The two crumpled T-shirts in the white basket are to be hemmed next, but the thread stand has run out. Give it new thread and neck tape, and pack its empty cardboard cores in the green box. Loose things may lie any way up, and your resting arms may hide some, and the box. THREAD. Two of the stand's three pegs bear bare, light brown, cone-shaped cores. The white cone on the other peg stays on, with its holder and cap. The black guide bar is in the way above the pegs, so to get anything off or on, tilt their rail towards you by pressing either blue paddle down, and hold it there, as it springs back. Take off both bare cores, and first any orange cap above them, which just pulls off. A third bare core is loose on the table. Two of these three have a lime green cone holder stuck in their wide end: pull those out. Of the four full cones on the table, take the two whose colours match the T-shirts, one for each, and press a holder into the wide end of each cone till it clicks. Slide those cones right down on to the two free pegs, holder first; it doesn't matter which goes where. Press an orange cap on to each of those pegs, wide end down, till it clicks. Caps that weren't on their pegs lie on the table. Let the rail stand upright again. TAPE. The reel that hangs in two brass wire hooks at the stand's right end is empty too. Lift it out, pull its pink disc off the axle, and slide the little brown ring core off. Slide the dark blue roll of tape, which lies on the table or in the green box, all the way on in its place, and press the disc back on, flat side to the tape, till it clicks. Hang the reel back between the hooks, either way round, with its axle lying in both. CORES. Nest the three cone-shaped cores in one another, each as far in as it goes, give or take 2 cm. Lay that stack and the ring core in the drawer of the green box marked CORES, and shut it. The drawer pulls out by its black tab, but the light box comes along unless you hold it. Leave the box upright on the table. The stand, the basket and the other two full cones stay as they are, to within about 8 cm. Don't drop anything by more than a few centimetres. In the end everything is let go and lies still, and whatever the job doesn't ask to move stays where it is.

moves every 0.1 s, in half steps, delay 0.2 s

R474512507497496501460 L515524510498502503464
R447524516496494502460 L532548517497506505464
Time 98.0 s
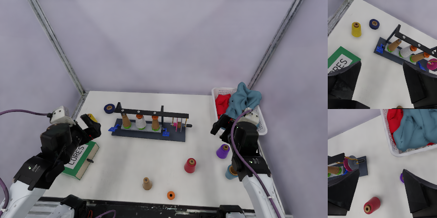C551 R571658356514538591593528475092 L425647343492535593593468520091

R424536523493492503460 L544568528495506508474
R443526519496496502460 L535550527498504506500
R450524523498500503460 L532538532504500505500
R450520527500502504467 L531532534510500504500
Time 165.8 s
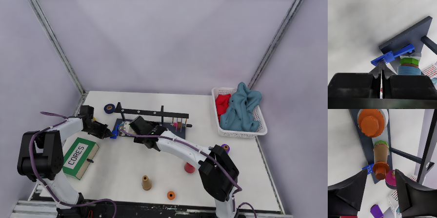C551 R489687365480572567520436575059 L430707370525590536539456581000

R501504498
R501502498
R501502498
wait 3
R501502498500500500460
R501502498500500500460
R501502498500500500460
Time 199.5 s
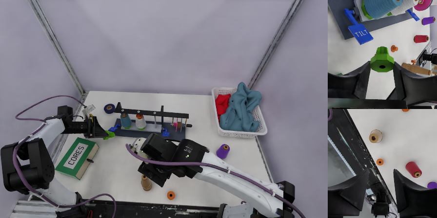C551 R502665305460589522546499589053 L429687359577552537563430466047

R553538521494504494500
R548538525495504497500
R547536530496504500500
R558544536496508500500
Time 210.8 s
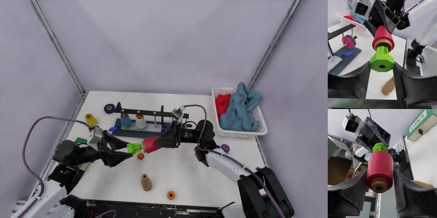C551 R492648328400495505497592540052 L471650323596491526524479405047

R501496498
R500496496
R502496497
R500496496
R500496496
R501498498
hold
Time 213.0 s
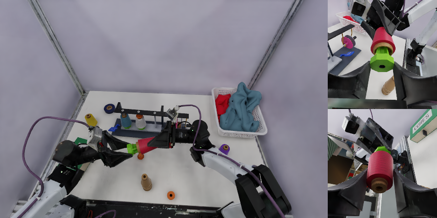C551 R486647326400494503495592539052 L471650323596491526523480405047

R476512492 L502500501
R476514490500498500490
R480514490
R480514487498496499490 L504502500
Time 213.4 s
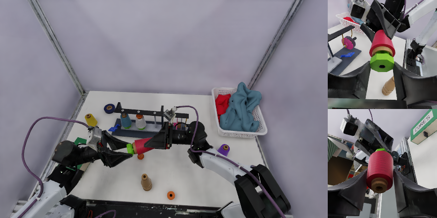C551 R483647325400493504495592539052 L471649323596490526523481405047

R479514484498494499490 L504500500
R477514481498492499490 L504500500500500500490
R477514481498492499490 L506500499
R475516475498490499490 L506498499
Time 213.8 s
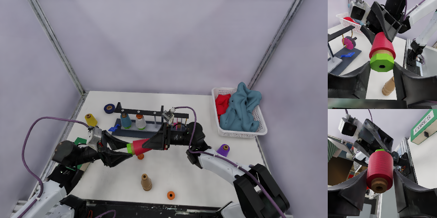C551 R482647325400493504495592539052 L471649323596491526524480405047

R471516470498488499490 L507498497
R471516470498488499490 L507498497
R471516470498488499490 L507498497
R473516471498488499490 L507498497
R473516469498488499490 L507496497
R477514476498490499490 L506498499
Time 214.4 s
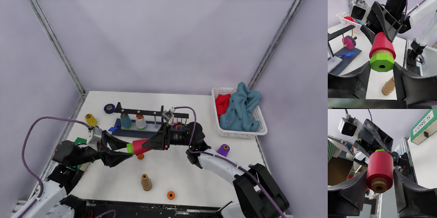C551 R482647325400493504495592539052 L471650323596491527524480405047

R480512483500492500490 L503498499
R484512488500494500490
R485510490 L502498501
R489508495500498500490 L502500501
R491508499 L500500500500500500490
R495506504500500500490 L499502502
R495506504
R494506501
R494506501
R494506501
R493506503
R494506501
R494506501
R494506501
R494506501
R494506501 L499502502500500500524
R494506501 L499502502500500500524
R496506502 L499502502500500500523
R497506505
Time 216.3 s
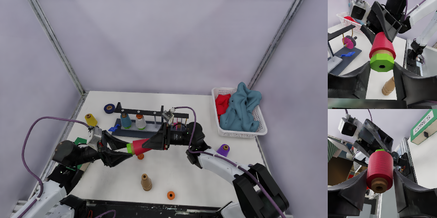C551 R481648325400493504495592539052 L471650323596491527524480405067

R500502507
R501498506
R502496504
R503496502
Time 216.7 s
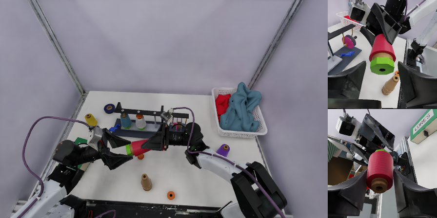C551 R481649325400494504495592538052 L471650323596491527524479405070

R503496502
R502502508506508490490 L471506501501498503500
R501508513510516480490 L441514503497496505500
R501508513510518476490 L435520502496496507500
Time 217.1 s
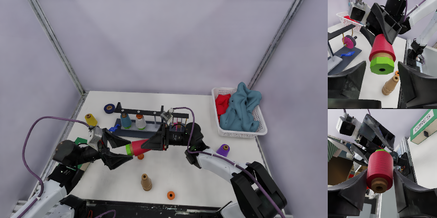C551 R481649326400495505497592539052 L470650324596491528525480405070

R504510512511520471490 L445536515487496513500
R504518509510520469490 L464554527476500520500
R502528508507520467490 L469562542470498521500
R503534507506522464490 L463558562471490524500
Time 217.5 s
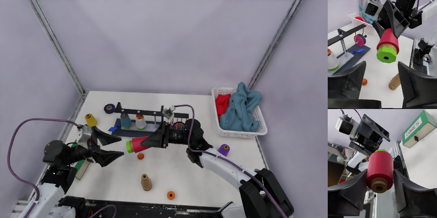C551 R481648329401502514508589545052 L461652327594495533531481407070

R505534508507522462490 L460556564472488525500
R507528507509520463490 L462550556477488526500
R509524508511520464490 L458552559477486526460
R510524506511520464490 L457556561477484528460
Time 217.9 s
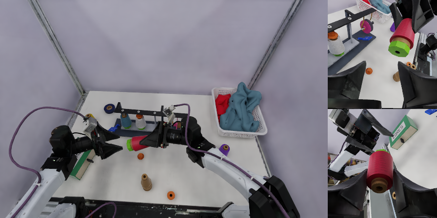C551 R480652332405516526527585546052 L456659338592511538539471413070

R508524505510520466490 L456554562479484527460
R510522504511520467490 L454552566477482528468
R511518505512520465490 L452554565477482528472
R513514506512520465490 L452550562477482528488
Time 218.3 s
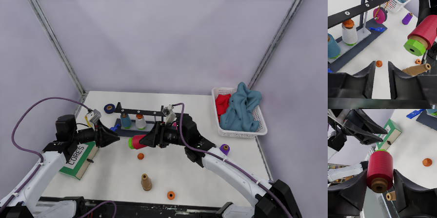C551 R480655335412529537544577546052 L450667348587526543549467419012

R514510509514520466490 L451550563477482528500
R514510509514520466490 L451550563477482528500
R515516510511520467490 L452546562477482528500
R515518510512522465490 L449546562477482528500
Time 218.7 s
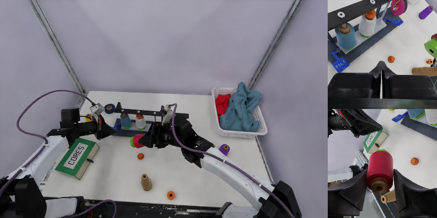C551 R481657337421539548560566545052 L444673359579541546560466428000

R514520511511522464490 L446548563475480529500
R513524513511522464490 L448546560476482527500
R514528516510522461490 L450554556476482527500
R517530518511524460490 L451558552476482527500
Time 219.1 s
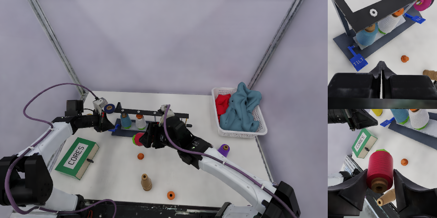C551 R481658340433546558573554542052 L438680370569555547570467436000

R518524513511522464490 L456552541479484522500
R519524514512526463490 L468558518485488516500
R522524518512528458490 L477564495491494511500
R521524523515532453490 L484562476494496506500
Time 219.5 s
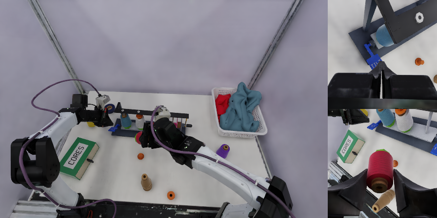C551 R482661342447551567584540536052 L432689378559567546578470445000

R524526522516534449490 L488566466
R531528522517536447490 L490562468
R536528522516538444490 L489558472
R539528524518540445490 L490560470
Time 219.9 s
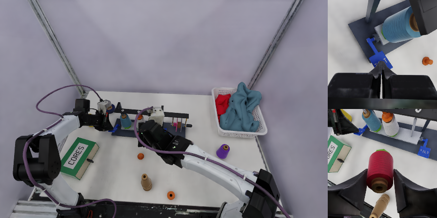C551 R482664346466554577594521526052 L431697376557568546579470446000

R542526524517538447490 L490560470
R542522517512530458490 L492548476494500501500
R541520514508522469490 L492538479493500503500
R537514512507516478490 L491530480492500502500
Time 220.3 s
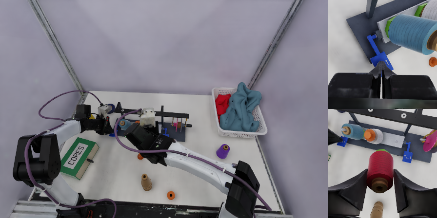C551 R483668351490552584599499513052 L431702374557567548579472446000

R533512511505512484490 L491528480492500502500
R528516513504510486490 L491528480490500501500
R526520514501508487490 L491528480490500501500
R524522515501508487490 L492526479490500501500
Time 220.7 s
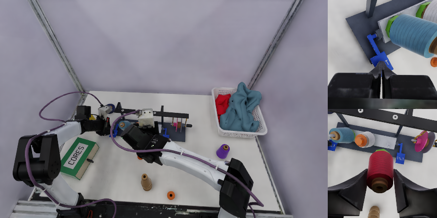C551 R485669352496551586599494508052 L431703374557567548579472445000

R523522517501508487490 L494522480490500501500
R524518515503508488490 L496516483492500502500
R525512513502506489490 L500510488493500500500
R524508508502506489490 L502506489494500501500
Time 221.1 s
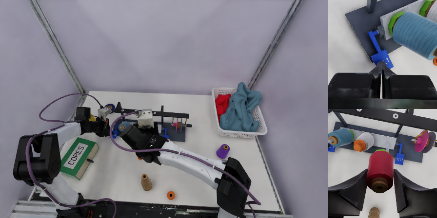C551 R485671354497551586599493507052 L430705373556568547579472446000

R525508506502506489490 L501504491
R525508506502506489490 L502502494
R525508506502506489490 L502502494
R521510504499504490490 L502502497
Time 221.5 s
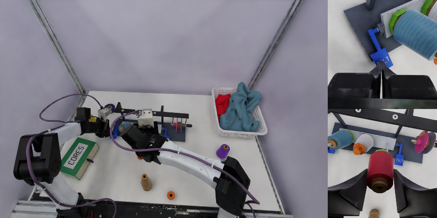C551 R485671354498550586600493507052 L430706372556568546579471446000

R518510502499504490490 L502500497
R514512497498502492490
R510512495497500493490
R506512494496500495490
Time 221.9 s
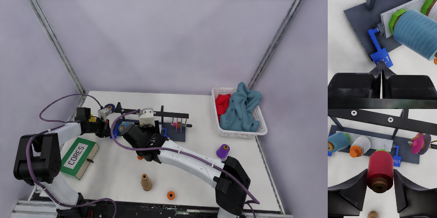C551 R487671356501549587599491504052 L430706372556568546579471446000

R506512494
R503508495
R499504497
R499504497
